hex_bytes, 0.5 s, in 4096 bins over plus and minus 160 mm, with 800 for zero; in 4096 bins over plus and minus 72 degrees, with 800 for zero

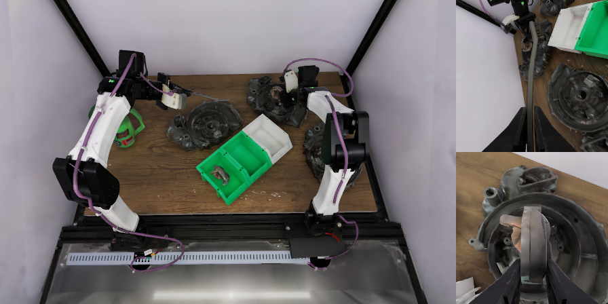R 214 797 668, -26 74 62, 90 -4 42, 22. L -146 609 531, 78 52 36, -19 74 -65, 6. Camera 916, -2 89 46, 100 2 0

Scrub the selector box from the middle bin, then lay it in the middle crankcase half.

6857F89E78017FD801FFF800800800800800800FFF
